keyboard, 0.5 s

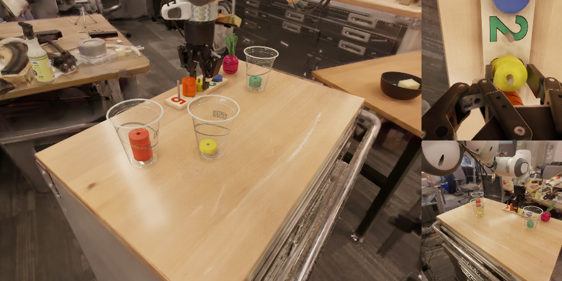R -21 320 666, 0 100 0, 79 0 -62, 43. Camera 348, 2 62 79, 100 -4 0

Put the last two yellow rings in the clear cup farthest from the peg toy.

> d1 r5 x43
